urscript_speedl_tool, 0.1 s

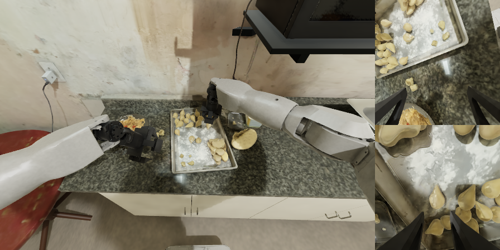R 116 626 557, -1 100 0, -97 -1 24, 39. L -149 533 321, 41 88 25, -24 36 -90, 88. Base. Head 0 50. Camera 691, -1 77 64, 100 1 0

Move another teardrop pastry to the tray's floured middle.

speedl(in_tool([-0.001, -0.002, 0.036, 0.02, 0.00, 0.00]), a=5) # right
rq_move(147) # right
speedl(in_tool([0.000, 0.000, 0.000, 0.00, 0.00, 0.00]), a=5) # left
rq_move(1) # left
set_base([0.000, 0.000, 0.00])
set_head([0.00, 0.00])
